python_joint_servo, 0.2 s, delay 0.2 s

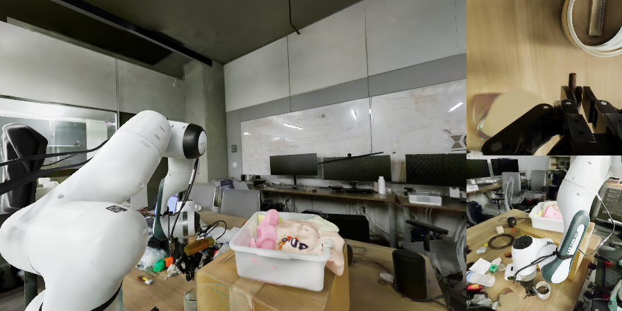R joints 16 42 13 -118 -26 157 -31, 484 296 75, 0 -1 -100, -99 16 0, 14. Camera -99 -391 602, 81 58 1, 58 -81 -5
arm.servo_j([0.271, 0.732, 0.233, -2.055, -0.447, 2.743, -0.549])
arm.gripper.move(0.014)

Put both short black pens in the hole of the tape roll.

arm.servo_j([0.191, 0.634, 0.239, -2.234, -0.493, 2.836, -0.624])
arm.gripper.move(0.000)
